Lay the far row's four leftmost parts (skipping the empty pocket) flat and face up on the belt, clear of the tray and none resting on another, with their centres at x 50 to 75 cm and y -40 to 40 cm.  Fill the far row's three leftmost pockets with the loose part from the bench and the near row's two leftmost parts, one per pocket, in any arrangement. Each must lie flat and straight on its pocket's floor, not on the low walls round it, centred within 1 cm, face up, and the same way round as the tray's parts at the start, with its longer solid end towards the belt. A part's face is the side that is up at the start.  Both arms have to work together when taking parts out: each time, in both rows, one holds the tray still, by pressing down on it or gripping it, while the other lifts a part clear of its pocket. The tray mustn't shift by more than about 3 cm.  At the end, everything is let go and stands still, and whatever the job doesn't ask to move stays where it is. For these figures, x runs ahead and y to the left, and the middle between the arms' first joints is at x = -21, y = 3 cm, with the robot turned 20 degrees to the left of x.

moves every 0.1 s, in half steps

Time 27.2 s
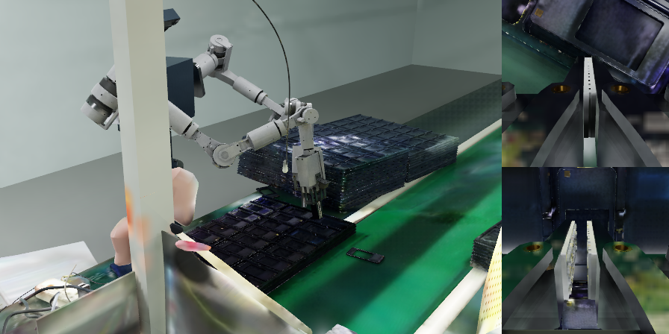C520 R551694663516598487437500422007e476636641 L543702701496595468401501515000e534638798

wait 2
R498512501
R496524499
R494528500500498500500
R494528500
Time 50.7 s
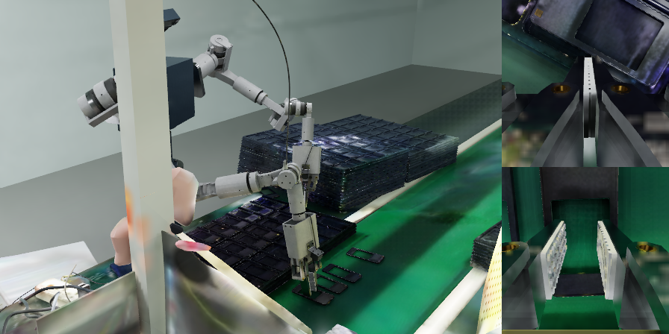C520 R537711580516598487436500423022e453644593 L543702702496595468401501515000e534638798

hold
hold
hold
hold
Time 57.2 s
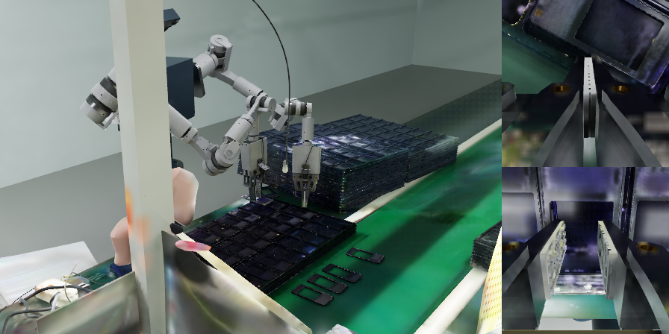C520 R501694702504600497438500422022e472642645 L543702702496595468401501515000e534638798

R500500500500500500509
R500500500500500500509
R509500495500500500509e501500497
R532498478500500500509e501498491
R562498454501502497509e504496482
R585498434501504497509e505494473
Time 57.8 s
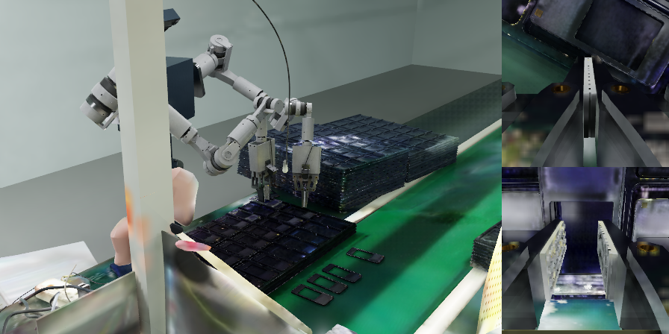C520 R511694696505600497438501422022e472642642 L543702702496595468401501515000e534638798

R595498409500504500509e506492470
R597500391500504500509e507492466
R592500378500504500509e505490462
R578502372498502501509e506490464
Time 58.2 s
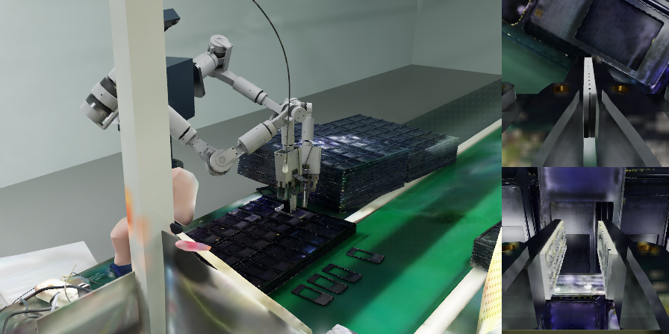C520 R532694672506600497437501422022e473640635 L543702702496595468401501515000e534638798

R561502378499500503509e505490466
R544502393501500502509e504490469
R530502417501502502509e502494476
R516502450501502502509e502496487
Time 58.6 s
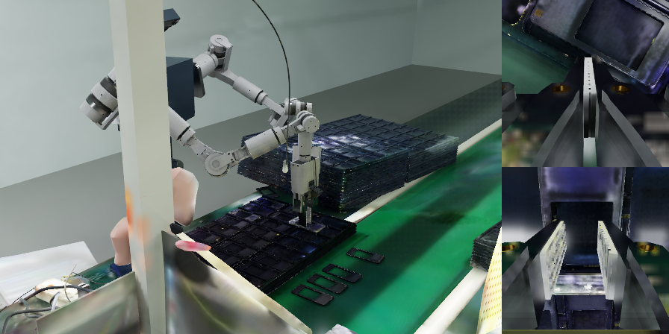C520 R540695651504600497437500423022e474638630 L543702702496595468401501515000e534638798

R504500482500500500509e500498494
R501500496500500500509
R500500500500500500509
R500500500500500500509
R500500500500500500509
R500500500500500500509
R500500500500500500509
R500508500500500500509
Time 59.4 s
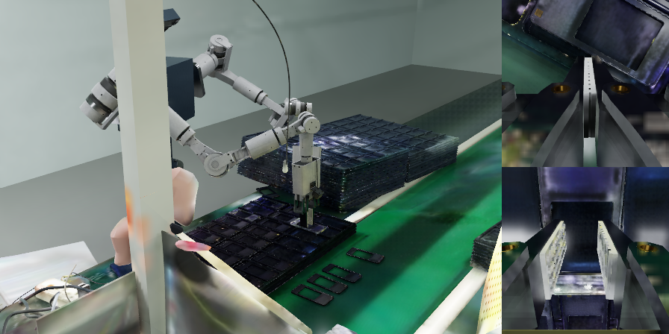C520 R541694650504600497437500423022e474638629 L543702702496595468401501515000e534638798

R500514500500500500509
R500514500500500500509
R500514500500500500509
R500514500500500500509
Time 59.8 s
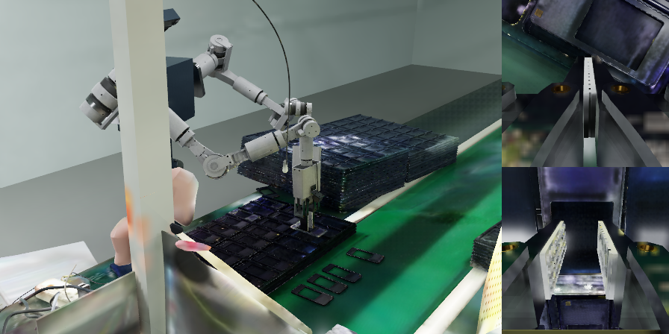C520 R541697649504600497436500423022e473639629 L543702702496595468401501515000e534638798

R500512500500500500509
R498510501500500500509
R498508501500500500509
R500508500500500500509
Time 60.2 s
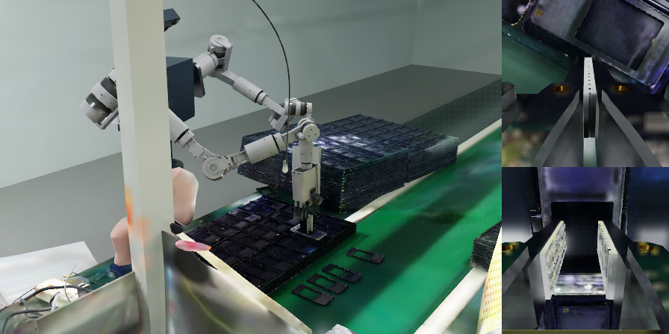C520 R541699649504600497436500423022e473640629 L543702702496595468401501515000e534638798

R500508500498500501509
R501506502498498501509
R501504502500498500509
R500504500500500500509
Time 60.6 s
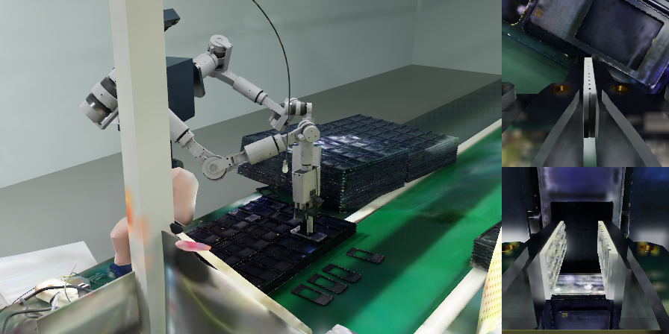C520 R541701649504600496437500423023e473640629 L543702702496595468401501515000e534638798

R500504500500500500509
R500504500500500500509
R500504500500500500509
R500506500500500500509
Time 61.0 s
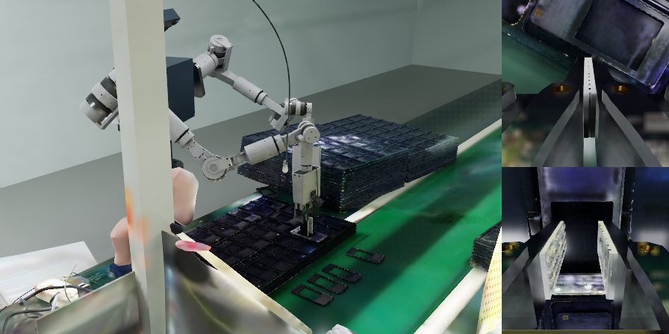C520 R541702649504600496436500423023e472640629 L543702702496595468401501515000e534638798

R500504500500500500509
R500504500500500500509
R500504500500500500509
R498504501500500500509
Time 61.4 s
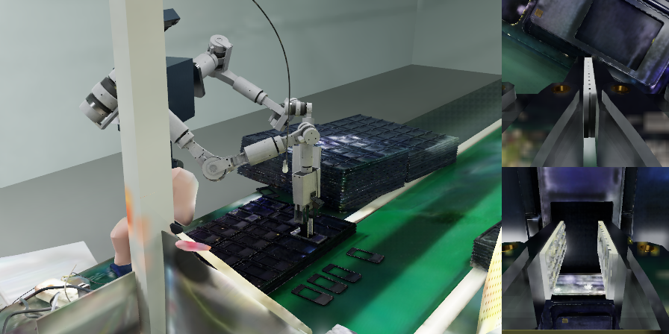C520 R541703649504600496436500423023e472641629 L543702702496595468401501515000e534638798

R500506500500500500509
R500506500500500500509
R500504500500500500509
R500502500500500500509
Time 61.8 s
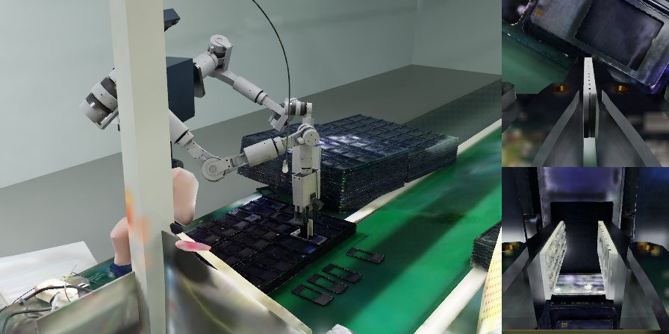C520 R541703649504600496436500423023e472641629 L543702702496595468401501515000e534638798

R500500500500500500509
R500500500500500500509
R500500500500500500509
R500500500500500500509
R500500500500500500496
hold
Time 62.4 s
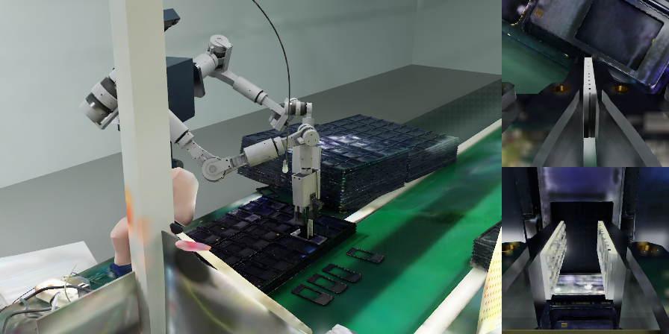C520 R541704649504600496436500423022e472641629 L543702702496595468401501515000e534638798

hold
hold
hold
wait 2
R500488500502500499490
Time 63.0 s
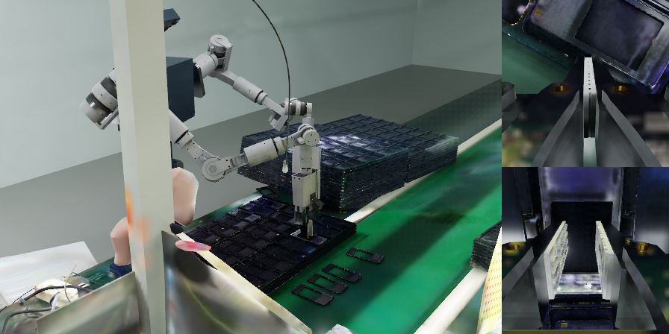C520 R541703649504600496436500423018e472641629 L543702702496595468401501515000e534638798

R498478501502500499490
R500458500500500500494
R502440499
R504462499
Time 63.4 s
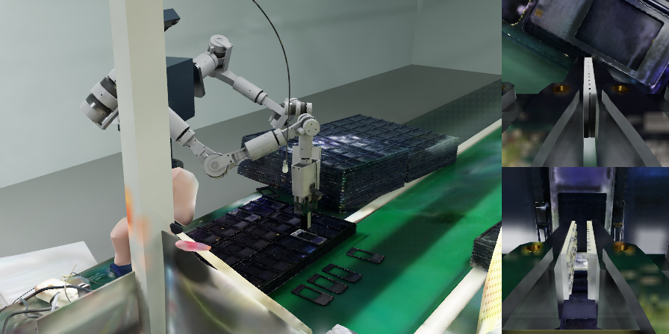C520 R540696650503600496437499422007e474638629 L543702702496595468401501515000e534638798

R502492499
hold
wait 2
R497500516e500500506
R485504559e501504525
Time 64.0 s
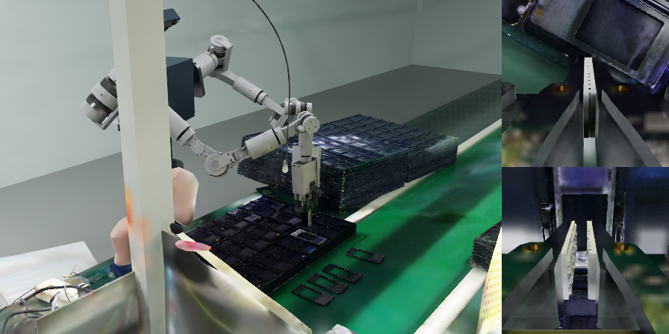C520 R540694652504600496436500423007e474638631 L543702702496595468401501515000e534638798

R467508610501500502500e501508551
R450508650e500510570
R434504670e495510582
R421500677e492506590
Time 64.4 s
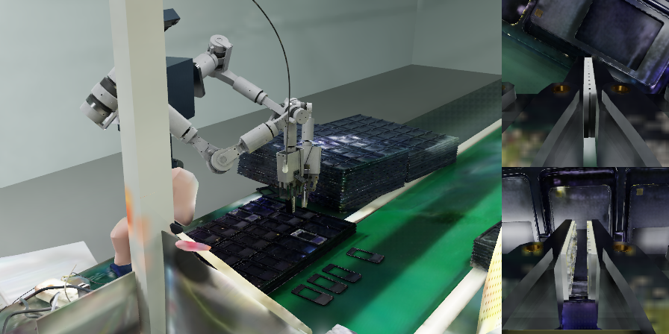C520 R528696683503600496435499424007e473640644 L543702702496595468401501515000e534638798

R414496664e491502586
R417494642e487500577
R430494608e490500561
R455494565e492498537
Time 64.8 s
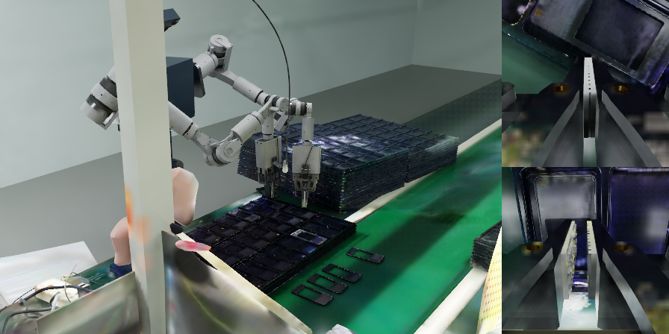C520 R512695711503600497436500423007e471641658 L543702702496595468401501515000e534638798

R483496523e497500514
R497498503
hold
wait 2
R505512502499500498500
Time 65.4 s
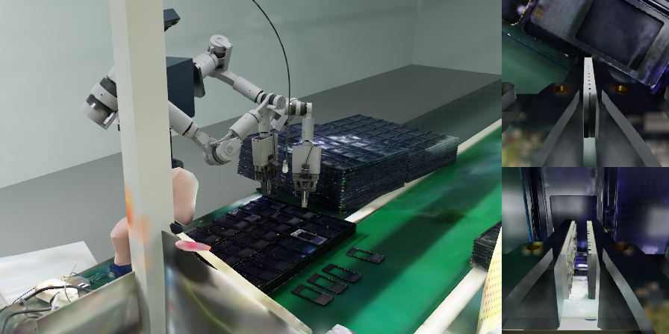C520 R511695713504600497437500422007e471640660 L543702702496595468401501515000e534638798

R508524504
R506526504499498498500
R506526504e513486483
R506526504e518480479
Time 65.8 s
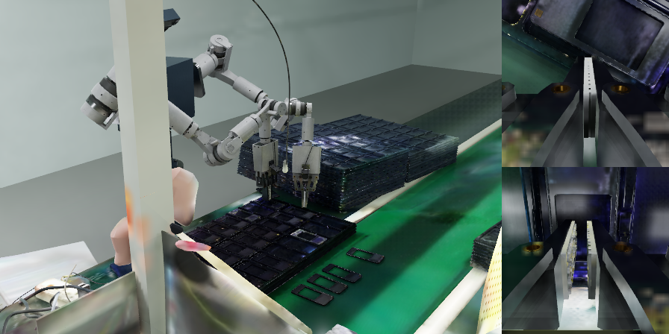C520 R512701715505600497438501422007e471640659 L543702702496595468401501515000e534638798

R509518497
R503514497
R500514500
R500512500e510486488
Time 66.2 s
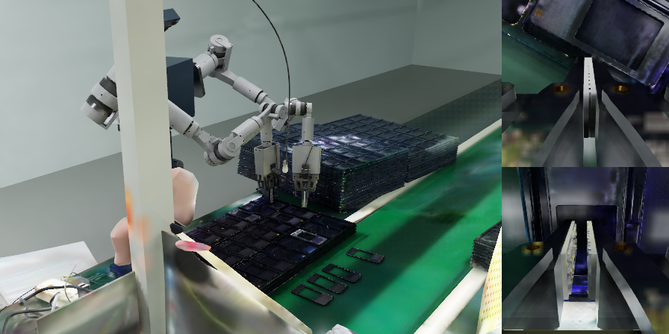C520 R513703714505600497437501422007e472640658 L543702702496595468401501515000e534638798

R500506500e515480484
R502502495
hold
R500502500500500500525
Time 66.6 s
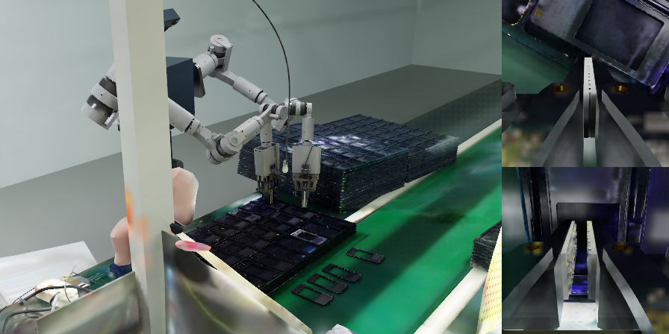C520 R513704715505600497438501422010e474637656 L543702702496595468401501515000e534638798

R500502500500500500525e507492495
R499500498500500500518e507490495
R501500496498500501509
R499502498498500501509
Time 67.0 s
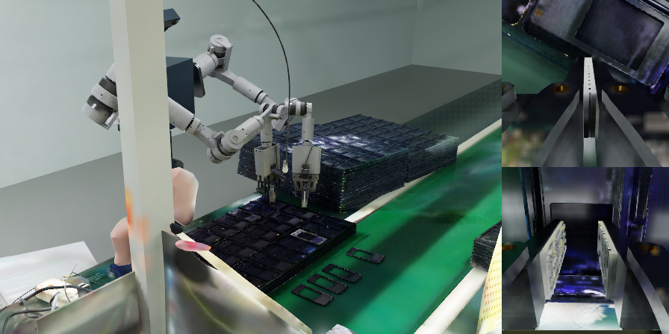C520 R513704715505600497438501421023e474636655 L543702702496595468401501515000e534638798

R500500500500500500509
R500488500500500500509
R500476500500500500509
R501456502502500499509
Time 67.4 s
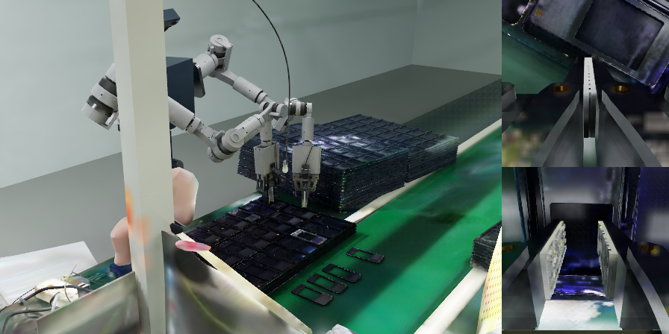C520 R513701714505600496438499421023e475635655 L543702702496595468401501515000e534638798

R501440502502500499509
R503464501500500500509e518466491
R503490501499500498509e512478492
R503498497499500498509
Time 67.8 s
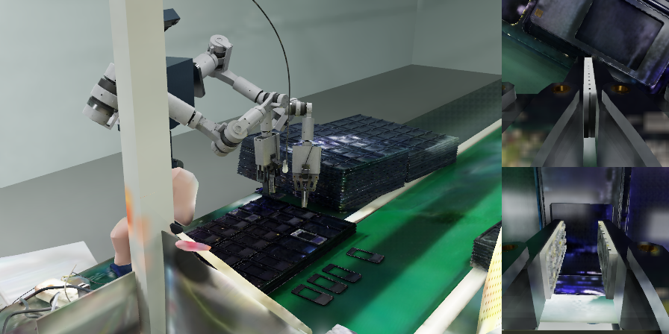C520 R513694714505600496438500422023e478630655 L543702702496595468401501515000e534638798

R500500500500500500509
R500500500500500500509
R501498502500500500509
R500500500500500500509 L500484506499498503500e506494506
R500500500500500500509 L501438521498490507500e523478522
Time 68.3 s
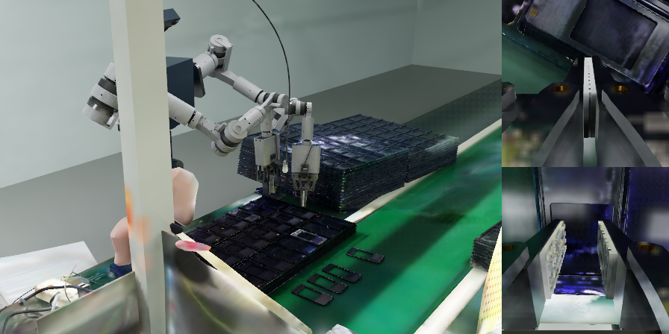C520 R513694714505600496438500422022e478630655 L542700703494595469401499514000e536637800

R500500500500500500509 L502382542495484510500e542454540
R500500500500500500509 L505336566493482511500e553436560
R500500500500500500509 L500316596496480506500e555424570
R500500500500500500509 L494318615497482499500e549418578
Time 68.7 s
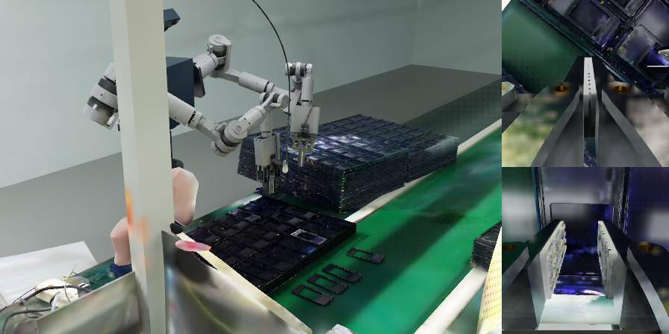C520 R513694714505600496438500422023e478630655 L541670717492594466400492501000e545626810

R500500500500500500509 L493338628499484492500e541418579
R500500500500500500509 L496370625500486487500e529428575
R500500500500500500509 L498408603500490487500e517444560
R500500500500500500509 L501448563499492492500e508468535
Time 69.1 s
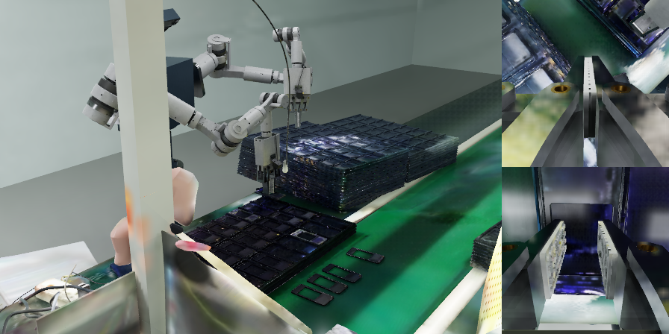C520 R513694714505600496438500422023e478630655 L539641745503594466401499490000e551611825

R500500500500500500509 L502480523501496496500e503486514
R500500500500500500509 L501496502
R501500502500500500509
R500500500500500500509
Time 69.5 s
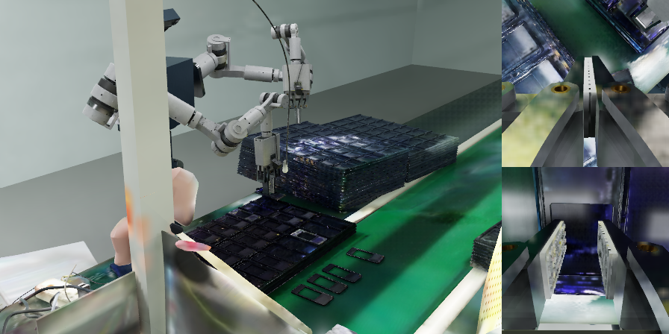C520 R513694714505600496438500422022e478630654 L540640747504594466401501489000e552609827

R500500500500500500509
R500500500500500500509
R509498495500500500509e501500497
R538496480501502497509e502500493
R568492459503504497509e503498486
R591490433503504497509e506496481
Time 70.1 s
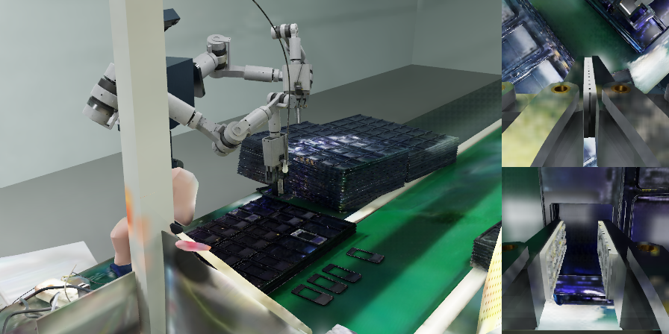C520 R524693708507600497437502422023e478629652 L540640747504594466401501489000e552609827

R602492410501504497509e507494478
R601494390499504498509e508492476
R588498379500504500509e507492472
R573504376501502504509e507490472
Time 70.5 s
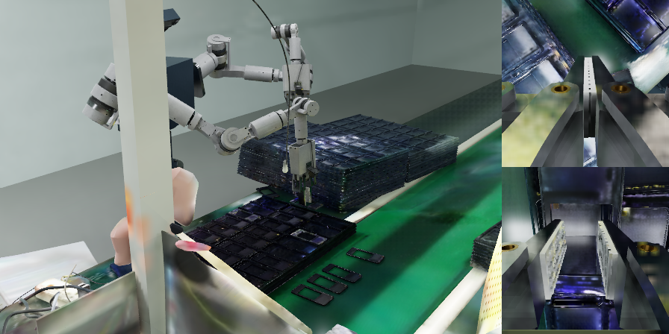C520 R544692684508600497437503423023e480628647 L540640747504594466401501489000e552609827

R552508379499500504509e508490474
R533508397499500504509e505492477
R520510420499500504509e505494483
R510506456501500504509e503496490
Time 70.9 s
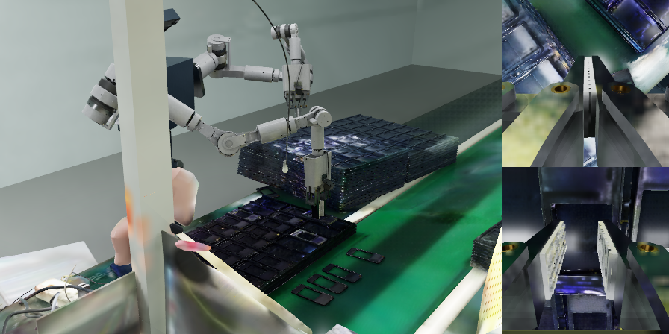C520 R551694663505600496437500422023e481626643 L540640747504594466401501489000e552609827

R503502484501500502509e501498497
R499500498500500500509
R500500500500500500509
R502500499500500500509
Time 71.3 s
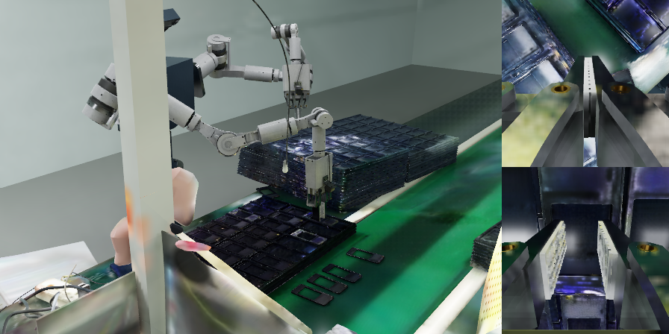C520 R552694662504600496437500423023e481626642 L540640747504594466401501489000e552609827

R500500500500500500509
R500500500500500500509
R500500500500500500509
R501506502500500500509 L500500500500500500540
R501514502500500500509 L500500500500500500540
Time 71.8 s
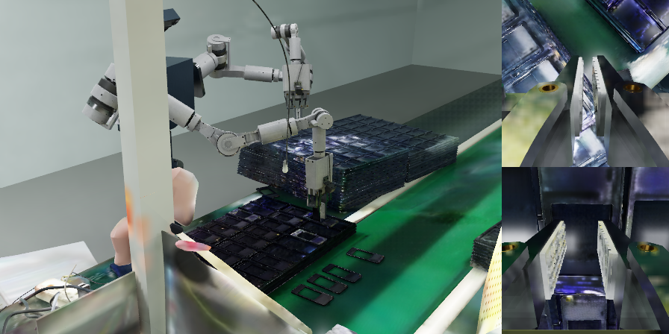C520 R552695662504600496436500423023e481626642 L540640747504594466401501489016e552609827

R500516500500500500509 L500500500500500500540
R500516500500500500509 L500500500500500500540
R500512500500500500509 L500500500500500500540
R500510500500500500509 L500500500500500500529
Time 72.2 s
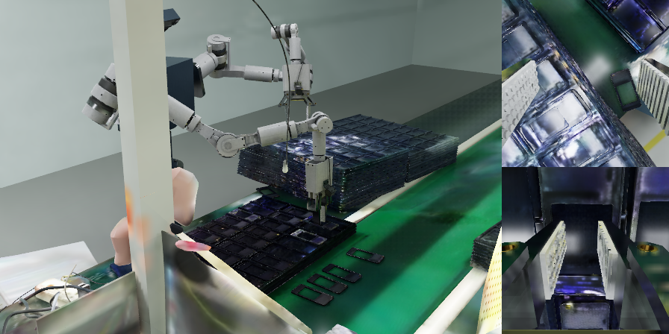C520 R552698662505600496436500423022e481627642 L540640747504594466401501489072e552609827

R500510500500500500509 L500500500500500500513
R498510501500500500509
R498508501500500500509
R501508502500500500509e503494490
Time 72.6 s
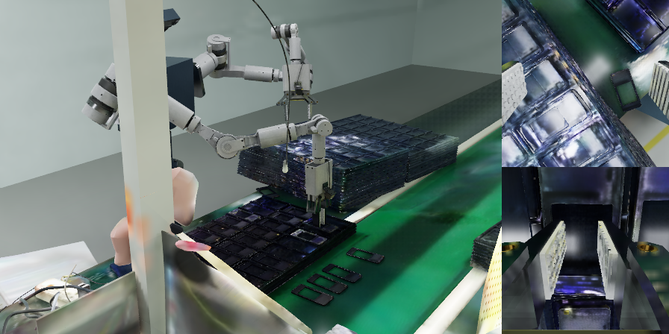C520 R552700662504600497437500423022e480628642 L540640747504594466401501489079e552609827

R501508502500500500509e503492490
R500504494498500501509
R501502497500500500509
R500504500500500500509
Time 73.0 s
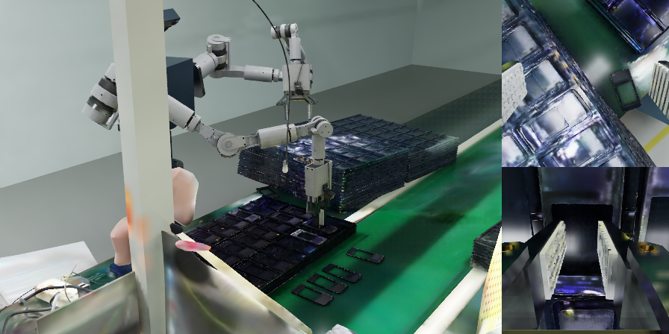C520 R552701663504600496437500422022e480627642 L540640747504594466401501489079e552609827

R500506500500500500509 Le498510494
R500504500500500500509 Le498510494
R500504500500500500509
R500504500500500500509
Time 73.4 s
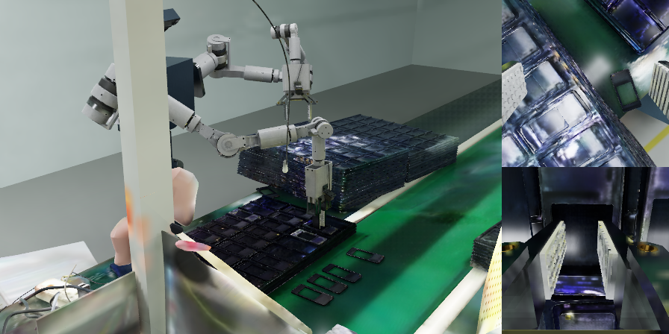C520 R552702663504600497437500422022e480628642 L539640746505594466401501489079e552609826

R500504500500500500509
R500504500500500500509
R500504500500500500509e501494491
R500504500500500500509e503494490
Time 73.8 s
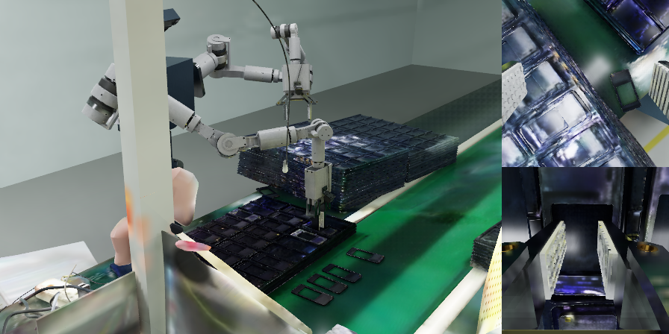C520 R552703663504600497437500422022e480628641 L539640746504594466401501489079e551610826

R499506498498500501509
R500504500500500500509
R500502500500500500509
R500502500500500500509
R500500500500500500509
R500500500500500500509
R500500500500500500509
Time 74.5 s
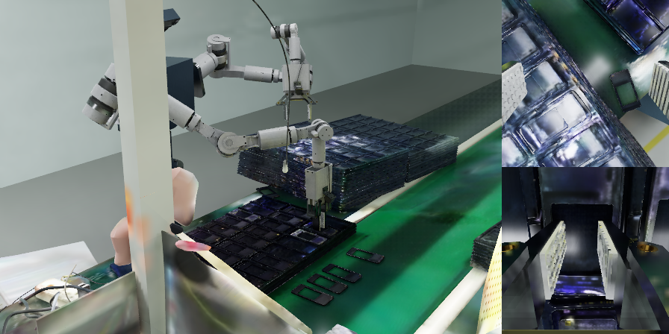C520 R552704663504600497437500422022e481627641 L539640746504594466401501489079e551610826

R500500500500500500496
hold
hold
hold
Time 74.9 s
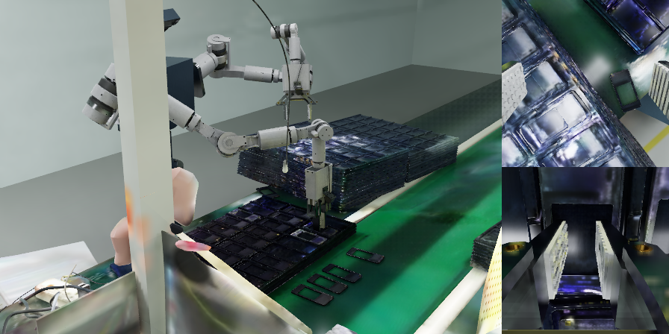C520 R552704663504600497437500422020e481627641 L539640746504594466401501489079e551610826

hold
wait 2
R499488498500500500490
R499476498500502500490
R500456500500500500494
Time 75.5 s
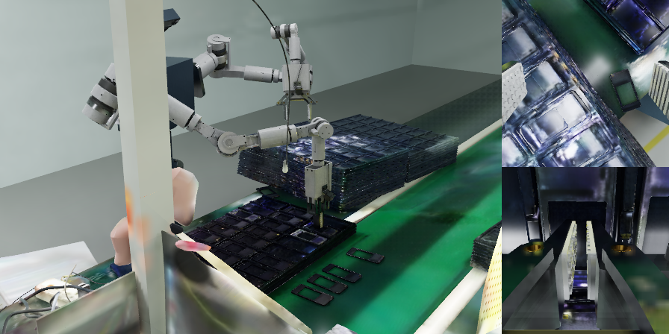C520 R551701662503600496437499422007e481626640 L539640746504594466401501489079e551610826

R500438500
R504432499
R504432499
R503462501
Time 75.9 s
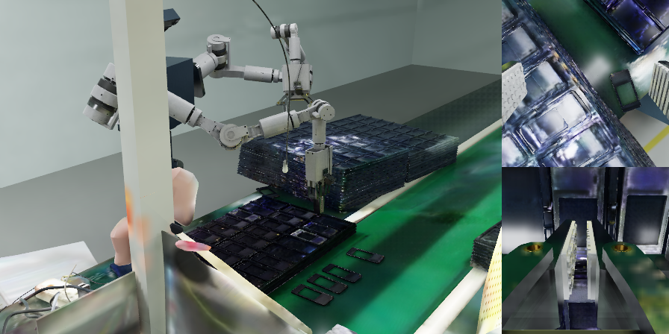C520 R552687663504600496437500422007e483621639 L539640746504594466401501489079e551610826

R503490501
hold
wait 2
R501502504497498499500e499504503
R501508521494490494500e494514508
